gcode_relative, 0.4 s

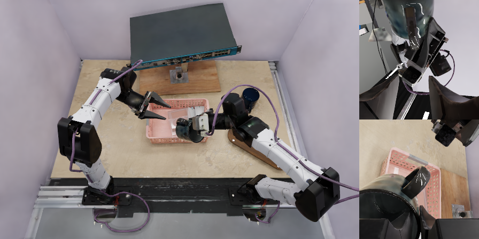R 240 -38 235, 19 89 -41, 80 10 59, 8. L 245 62 288, -28 -87 -40, 89 -39 23, 43. Camera -160 17 970, 48 -1 -88, 0 -100 1

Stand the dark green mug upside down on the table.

T1 G91 G1 X0.0 Y1.5 Z5.5 A0.8 B-1.0 C0.9 S0.0
T2 G91 G1 X0.1 Y0.1 Z0.0 A0.0 B0.0 C0.0 S43.0
